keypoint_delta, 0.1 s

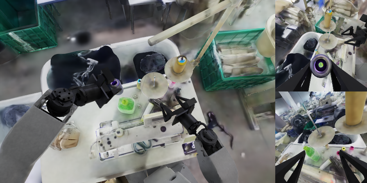R 145 704 138, -53 36 77, 84 31 44, 89. L -83 581 176, 64 64 42, 56 0 -83, 43. Camera 1041, 0 97 26, 100 0 0

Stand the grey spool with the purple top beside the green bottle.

R499502498 L486530495497500501505502490
